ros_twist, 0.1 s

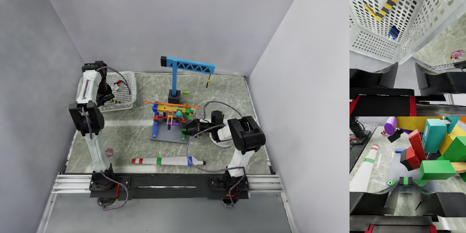R 286 -89 54, 10 98 -17, 99 -11 0, 36. L 414 418 147, 2 24 -97, -81 -57 -15, 54. Camera -150 -2 952, 50 -2 -86, 0 -100 2

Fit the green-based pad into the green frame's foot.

right_twist: {linear: {x: 0.000, y: 0.000, z: 0.000}, angular: {x: 0.00, y: 0.00, z: 0.00}}
right_gripper: {position: 0.000}
left_twist: {linear: {x: 0.116, y: 0.019, z: -0.033}, angular: {x: 0.15, y: -0.06, z: -0.64}}
left_gripper: {position: 0.055}
